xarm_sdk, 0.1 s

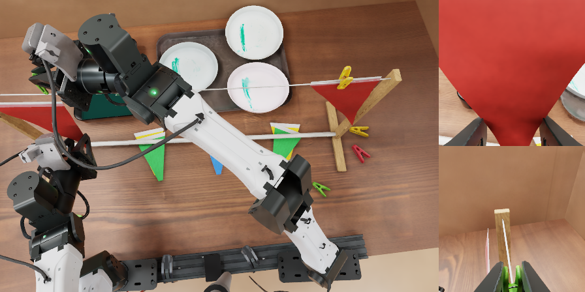R 347 291 386, 15 97 -18, 99 -15 -1, 13. L 301 307 185, 95 -3 -31, 5 -97 22, 38. Camera 50 -6 853, 32 -2 -95, -5 -100 0
right.set_servo_cartesian([346.7, 291.4, 386.1, -177.1, -79.9, 78.3])
right.set_gripper_position(120)
left.set_servo_cartesian([301.4, 306.5, 185.0, 144.9, -67.6, 35.7])
left.set_gripper_position(341)

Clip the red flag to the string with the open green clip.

right.set_servo_cartesian([345.9, 291.3, 388.3, -178.0, -79.8, 79.1])
right.set_gripper_position(0)
left.set_servo_cartesian([307.8, 305.0, 185.7, 141.4, -66.7, 39.3])
left.set_gripper_position(226)
